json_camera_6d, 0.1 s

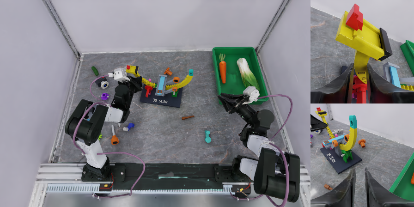R 293 -35 857, -64 -72 26, 77 -58 28, 13. L -88 -131 1005, 18 -84 51, 82 -16 -56, 20. Camera 948, -4 -48 -88
{"right": {"position": [0.293, -0.035, 0.857], "rotation": [0.050, -0.381, -0.923, 0.765, -0.579, 0.280], "gripper": 0.013}, "left": {"position": [-0.088, -0.131, 1.005], "rotation": [-0.549, -0.515, -0.658, 0.815, -0.157, -0.557], "gripper": 0.020}}

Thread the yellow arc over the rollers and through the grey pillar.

{"right": {"position": [0.293, -0.035, 0.857], "rotation": [0.050, -0.381, -0.923, 0.765, -0.579, 0.280], "gripper": 0.013}, "left": {"position": [-0.087, -0.132, 1.006], "rotation": [-0.557, -0.492, -0.669, 0.812, -0.155, -0.563], "gripper": 0.004}}
